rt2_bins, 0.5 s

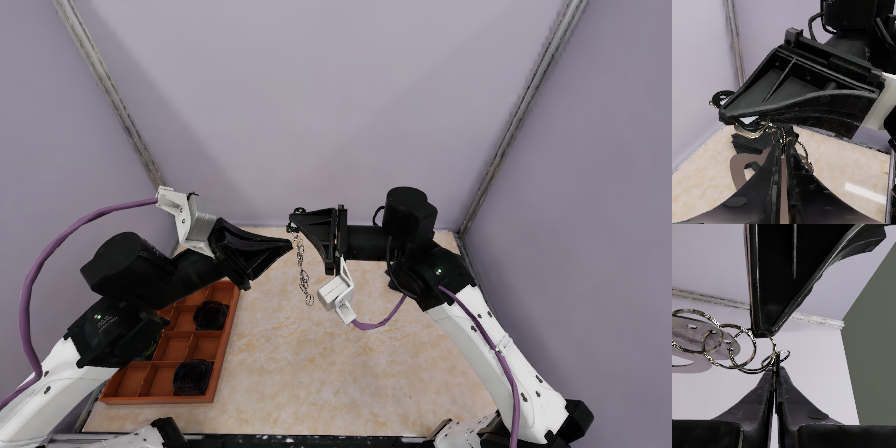R 266 12 521, 4 100 -1, -22 2 98, 4. L 224 29 515, 43 -87 22, -90 -44 1, 2. Camera -68 -52 857, 70 -1 -71, 1 -100 2

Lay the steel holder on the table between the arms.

0 128 128 128 128 128 128 255 129 127 128 127 128 128 255
